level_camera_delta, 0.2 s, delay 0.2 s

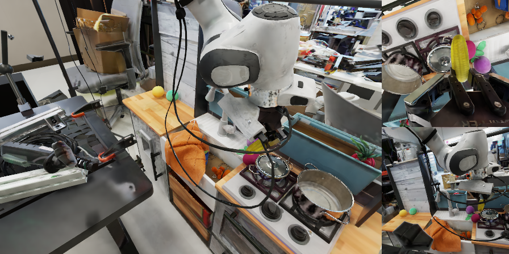R 216 360 415, 25 95 18, -38 -7 92, 28. Camera 633, 0 60 80, 100 -1 0

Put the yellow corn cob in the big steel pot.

R559492462508513478472
